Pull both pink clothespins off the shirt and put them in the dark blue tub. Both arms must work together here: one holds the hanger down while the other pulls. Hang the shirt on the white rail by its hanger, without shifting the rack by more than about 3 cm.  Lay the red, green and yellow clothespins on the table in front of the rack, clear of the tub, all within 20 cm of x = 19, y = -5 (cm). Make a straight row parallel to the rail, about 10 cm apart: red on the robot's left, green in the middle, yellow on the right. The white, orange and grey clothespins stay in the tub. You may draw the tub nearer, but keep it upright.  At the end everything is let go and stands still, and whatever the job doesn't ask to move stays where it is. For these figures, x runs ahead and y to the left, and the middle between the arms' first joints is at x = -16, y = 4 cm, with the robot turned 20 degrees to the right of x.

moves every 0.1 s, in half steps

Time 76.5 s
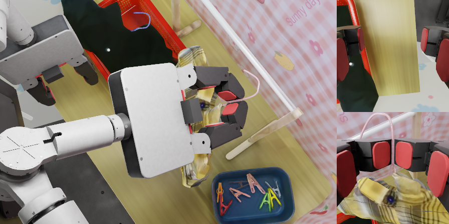C579 R533683293576558529520522404002e483619201 L428743315504600492409501458106e369591313

hold
hold
hold
hold
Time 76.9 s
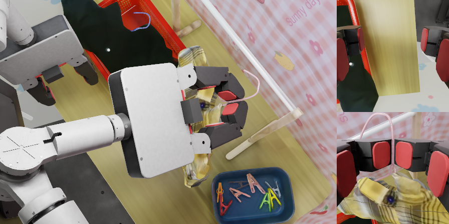C579 R533683293576558529520522404002e483619201 L428743315504600492409501458106e369591313

hold
hold
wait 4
R511498506
R520496513500500498498
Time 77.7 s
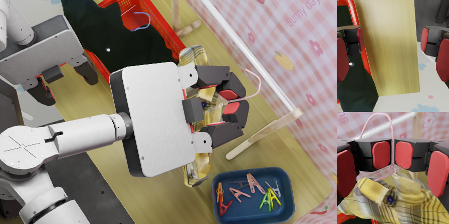C579 R534682293576558529520522404002e483619201 L428743315504600492409501458106e369591313

R524496518
R524496516
R518496513
R518498513502500498498
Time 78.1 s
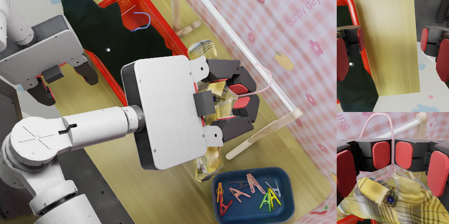C579 R539681296577557529520522405002e483621202 L428743315504600492409501458106e369591313

R520500515
R518500513
R516500513
R511500508
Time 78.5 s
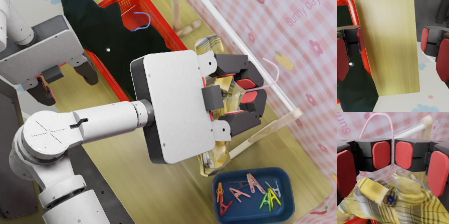C579 R543681298577556530520523405002e483622202 L428743315504600492409501458106e369591313

R507506507
R507510507
R507510505
R504510503
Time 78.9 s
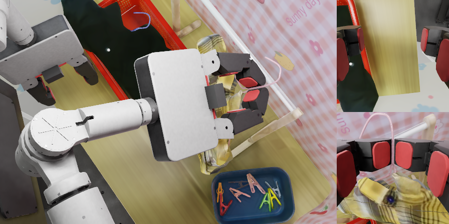C579 R544683300577556530520523405002e483623203 L428743315504600492409501458106e369591313

R500512500
R498512500
R498510500
R498508500
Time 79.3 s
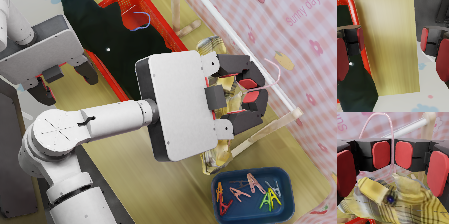C579 R544685299577556529520523405002e484624203 L428743315504600492409501458106e369591313

R498508500
R498506500
R498506498
R498506498
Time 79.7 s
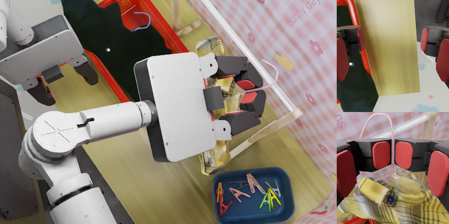C579 R544686299577556530520523405002e484624203 L428743315504600492409501458106e369591313

R498506500
R498506500
R498508500
R500506500e508512501
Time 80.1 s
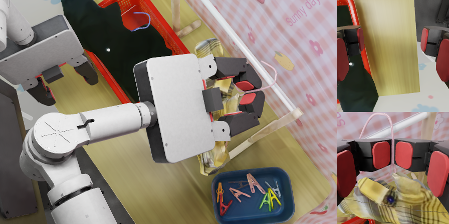C579 R543688299577556530520523405002e484625203 L428743315504600492409501458106e369591313

R500504500e508512499
R498506498
R498506498
hold
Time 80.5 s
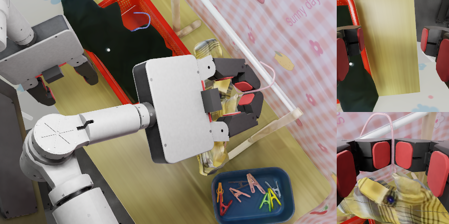C579 R543689299577556530520523405002e485626203 L428743315504600492409501458106e369591313

hold
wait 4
R494498497500500500514
R488492496500500500510
R485488494500500500521
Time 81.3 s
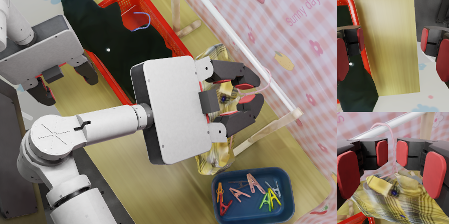C579 R542689299577557530520523405016e485626203 L428743315504600492409501458106e369591313

R483488493500500500517
R481486493500500500512
R479484493500500500522
R483488493
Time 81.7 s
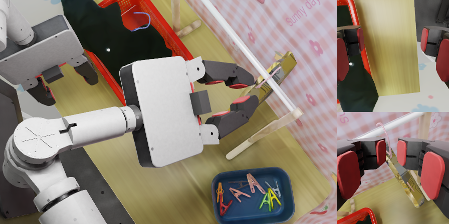C579 R538686297577556530520523405029e484624203 L428743315504600492409501458106e369591313

R484492487499500504526
R480494483499502506513
R486494488
R486498486497502506524
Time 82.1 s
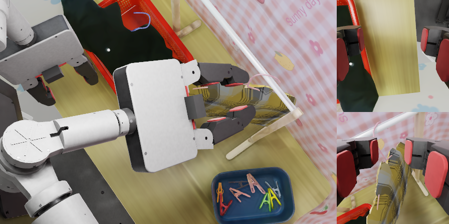C579 R534684294575559529519523404062e483622203 L428743315504600492409501458106e369591313

R483498479496504510516
R484498483499504508505
R493502481499504508518
R496504473496504510515
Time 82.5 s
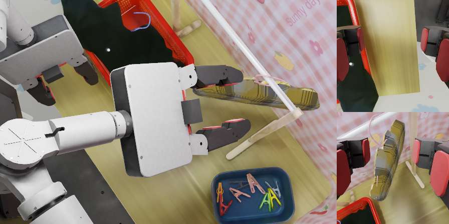C579 R531684290572564526514522404088e483621202 L428743315504600492409501458106e369591313

R498504471496504510500
R499504480499504508500
R503504480499504506513
R506506477497504506520e505490483
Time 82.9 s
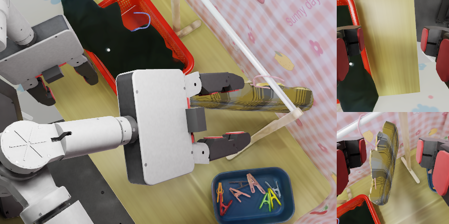C579 R531685286570568523511522403099e484620200 L428743315504600492409501458106e369591313

R508506475497502508500e505490481
R509506479499502506500
R509506481499502506500
R504506485499502506500
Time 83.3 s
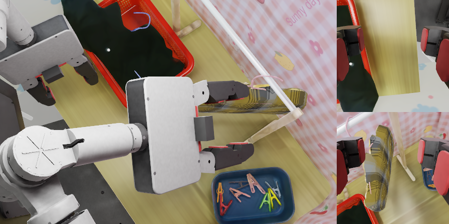C579 R534686281567571521508521403100e485619196 L428743315504600492409501458106e369591313

R504504485
R504504486499502504500
R506504489
R504504490499502504500
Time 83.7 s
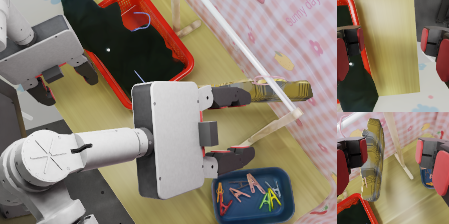C579 R534686279566573520506521402100e487619194 L428743315504600492409501458106e369591313

R504502490499502504505
R503502492500500502504
R503504492498500502505
R503504492
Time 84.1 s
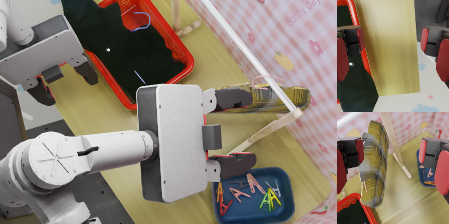C579 R535687277564574519505520402106e487619193 L428743315504600492409501458106e369591313

R501502494
R501502494500502502500
R503502494
R503502494
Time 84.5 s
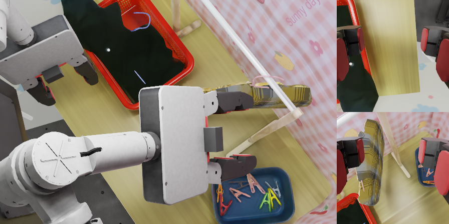C579 R536687276564575518504520402106e487619193 L428743315504600492409501458106e369591313

R501502494500500502500
R501502494
R503502492500500502500
R503502492500502502500e497492491
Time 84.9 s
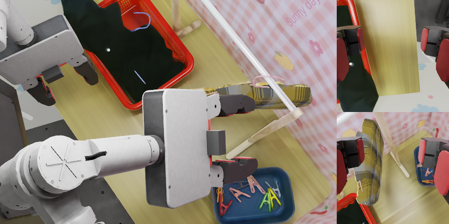C579 R536688274563576517503520402106e488619192 L428743315504600492409501458106e369591313

R503502494e497492493
R501502496500500502500
hold
hold
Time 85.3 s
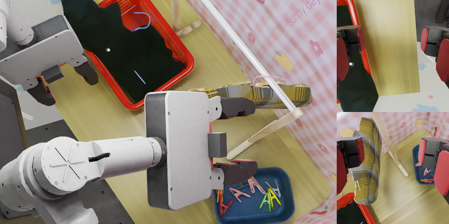C579 R536688273562576517503519402106e488618191 L428743315504600492409501458106e369591313

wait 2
R500510498500502502500e500500500
R501540492501508508500e502502498
R503576482503516517500e507506493
R502610472506526523500e510506489
